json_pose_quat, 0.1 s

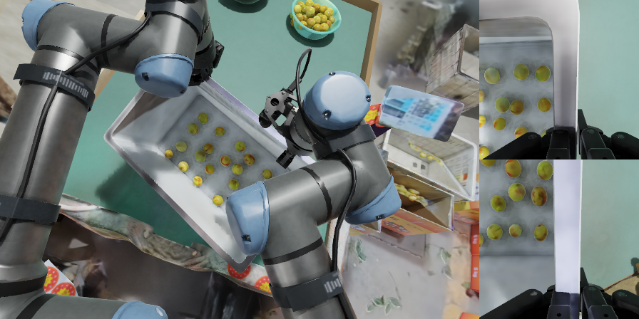R 718 -6 312, 23 -12 -97, 88 -40 26, 8. L 837 254 311, 23 -11 -97, 88 -41 26, 8. Camera 426 145 858, 38 -6 -92, 26 -95 16
{"right": {"position": [0.718, -0.006, 0.312], "rotation": [0.113, 0.835, 0.534, 0.065], "gripper": 0.008}, "left": {"position": [0.837, 0.254, 0.311], "rotation": [0.110, 0.837, 0.532, 0.069], "gripper": 0.008}}

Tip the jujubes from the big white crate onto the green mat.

{"right": {"position": [0.733, -0.008, 0.360], "rotation": [0.183, 0.810, 0.545, 0.115], "gripper": 0.000}, "left": {"position": [0.840, 0.259, 0.360], "rotation": [0.186, 0.811, 0.542, 0.120], "gripper": 0.000}}
